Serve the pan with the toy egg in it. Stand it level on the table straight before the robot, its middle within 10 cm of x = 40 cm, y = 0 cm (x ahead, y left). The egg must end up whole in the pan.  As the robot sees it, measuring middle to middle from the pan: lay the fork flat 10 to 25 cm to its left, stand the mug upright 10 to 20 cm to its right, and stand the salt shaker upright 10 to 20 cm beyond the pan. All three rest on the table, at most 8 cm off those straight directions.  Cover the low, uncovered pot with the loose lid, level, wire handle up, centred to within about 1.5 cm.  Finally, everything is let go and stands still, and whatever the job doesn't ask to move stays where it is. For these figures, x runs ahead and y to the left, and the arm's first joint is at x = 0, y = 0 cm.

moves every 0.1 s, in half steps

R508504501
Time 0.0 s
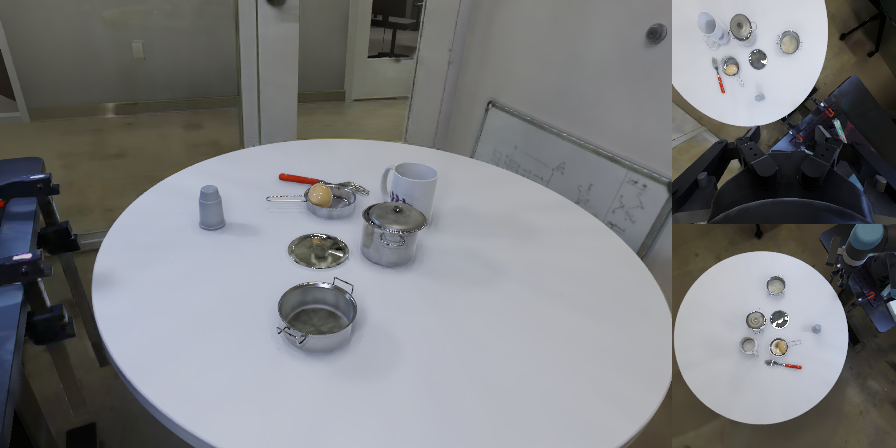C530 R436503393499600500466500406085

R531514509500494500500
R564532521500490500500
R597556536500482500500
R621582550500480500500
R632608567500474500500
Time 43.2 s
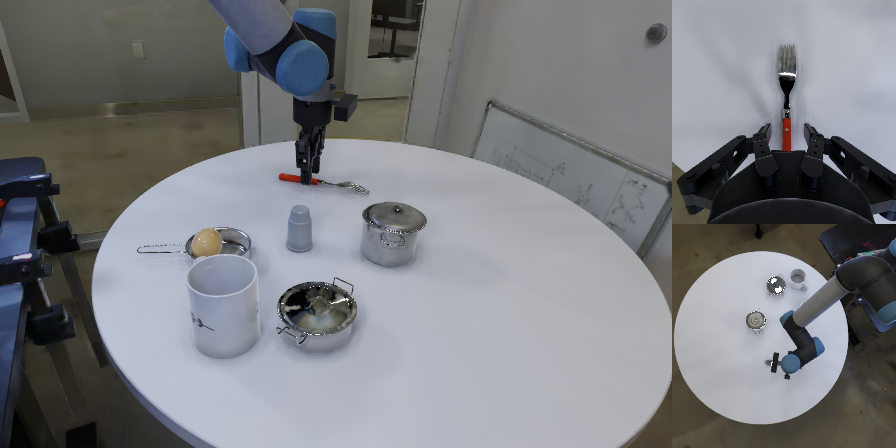C530 R491602472500600500477500403051

R502510500500502500460
R502504500500502500460
R502500500500500500460
R500500498500500500466
R500500500500500500481
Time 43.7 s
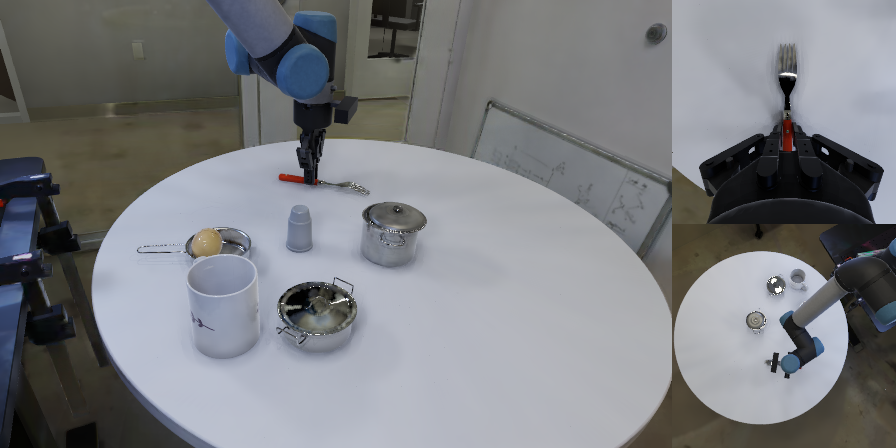C530 R491603472500600500476500403014

R500500500500500500486
R500500498500500500486
R500500498500500500486
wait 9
R500498500
R500484500
R500468500
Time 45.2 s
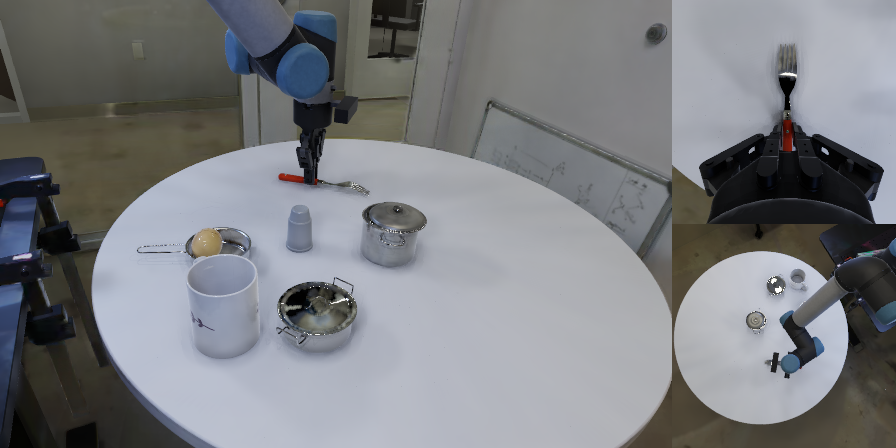C530 R491603471500600500476500403014

R481440490
R462424479
R466440483
R487470493
R502492502
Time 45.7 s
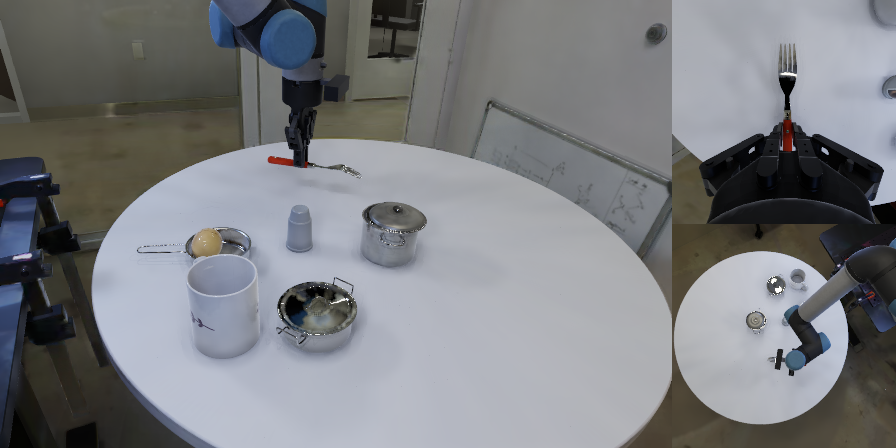C530 R486592469500600500476500403014

R502494502
R502494502
R502494502
R502496502
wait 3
R490500497
R462508481
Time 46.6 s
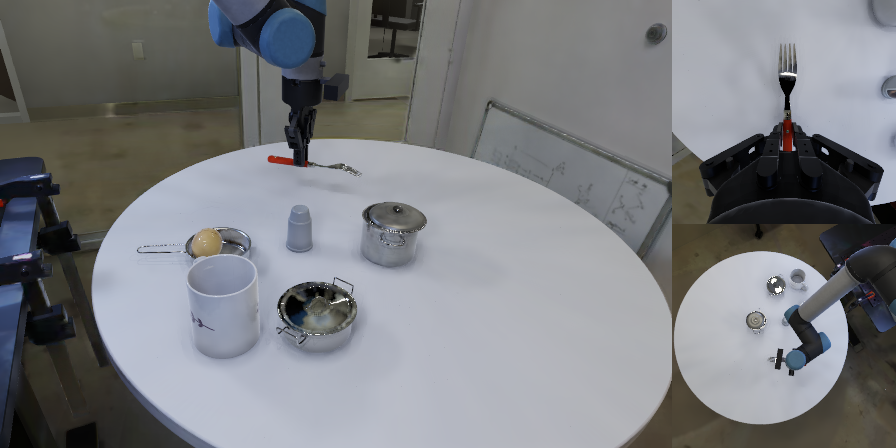C530 R485592468500600500476500403014

R420516460
R381524440
R351524426
R335522417
R330516416
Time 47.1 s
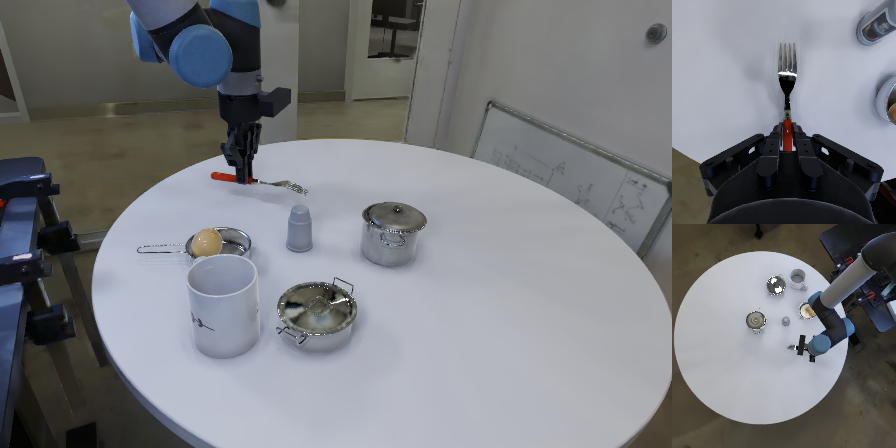C530 R456597453500600501476501403014

R343510421
R372506434
R416502457
R460502479
R488500495
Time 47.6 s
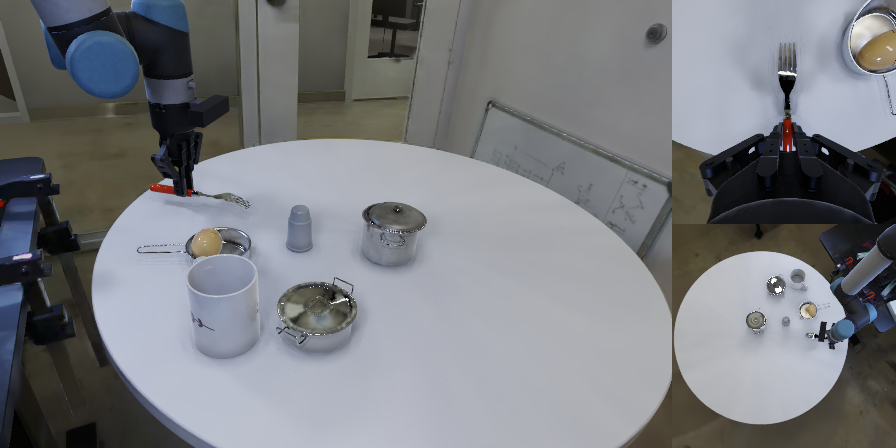C530 R435598442500600501476501403014

hold
R496502500
R496502500
R496502500
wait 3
R498512500
R500522500
R500526500
R500522500
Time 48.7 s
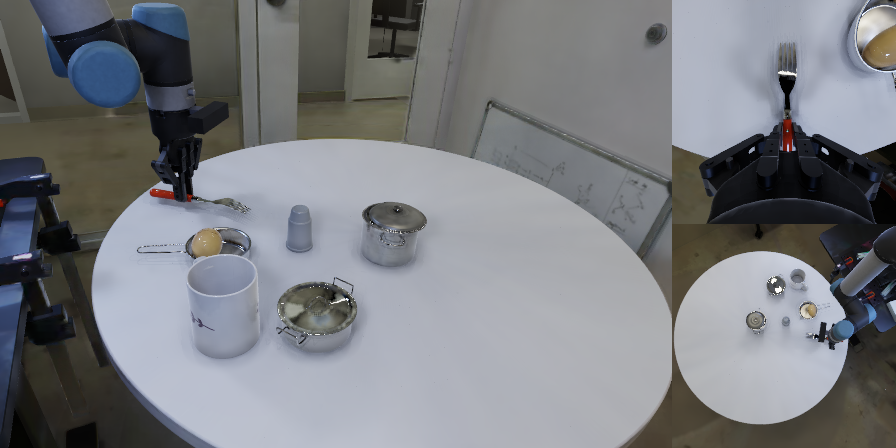C530 R434601442500600501476501403014

R500514500
R500508500
R502504500500500500537
R500502500500500500537
R500500500500500500537
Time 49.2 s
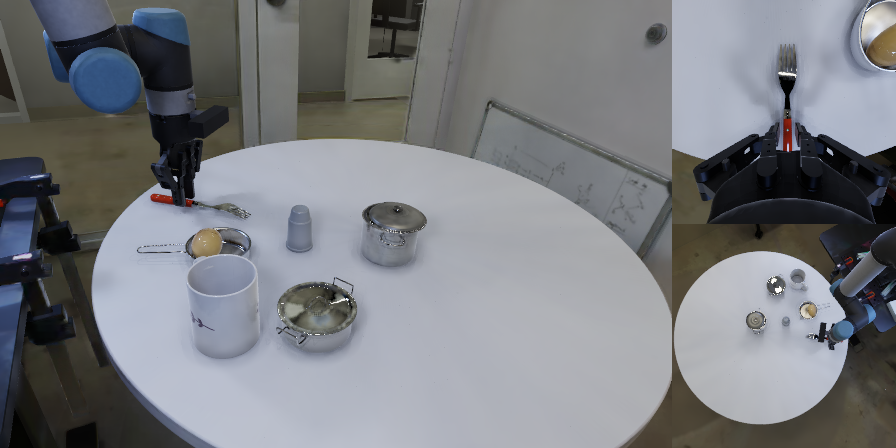C530 R434602442500600500476500403031

R502496500500500500526
R502478500500500500514
R502462500
R502422500
R504394500
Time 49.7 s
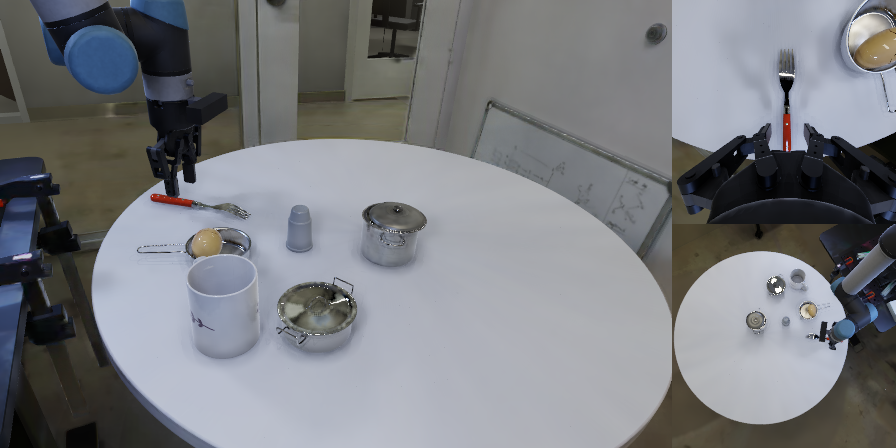C530 R434594442499600500476500403051

R504382500500500498534
R504392502500500498534
R504434502500500498533
R504468502502500500520
R504496502500500500508
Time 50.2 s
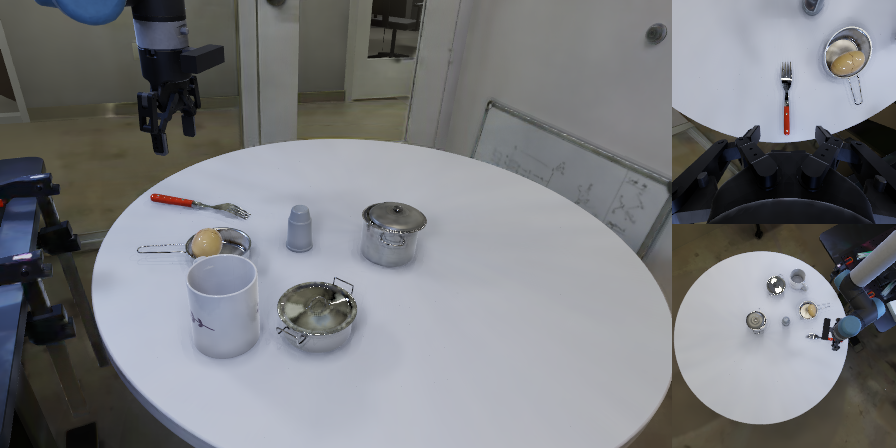C530 R434578442500600500476500403085

R502498502
hold
hold
hold
hold
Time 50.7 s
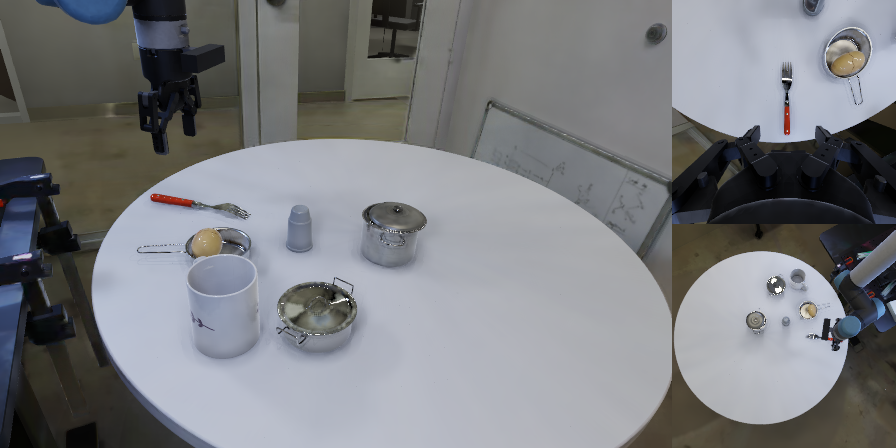C530 R434577442500600500476500403085

hold
hold
hold
hold
hold
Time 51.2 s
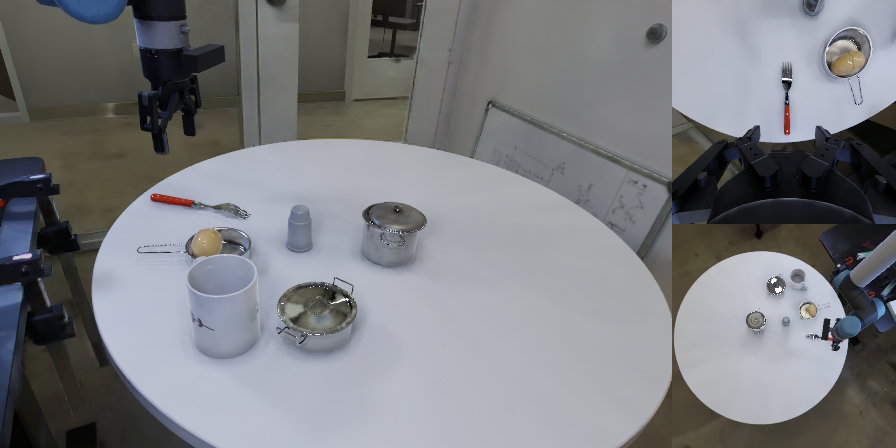C530 R434577442500600500476500403085

hold
hold
hold
hold
hold
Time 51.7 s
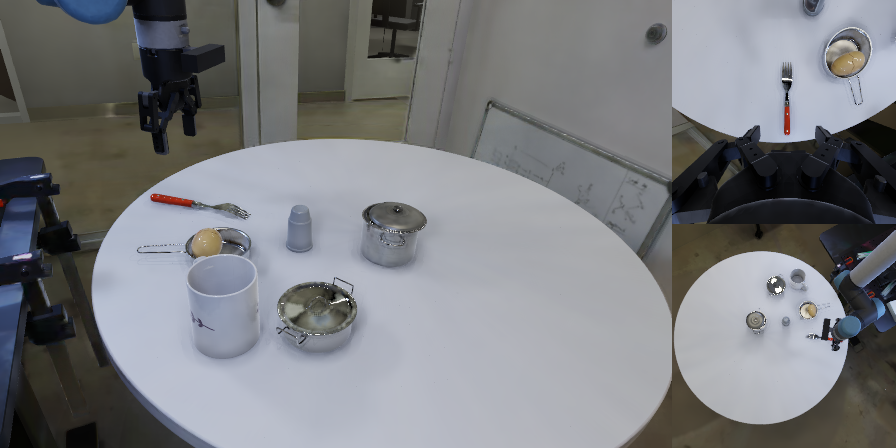C530 R434577442500600500476500403085

done
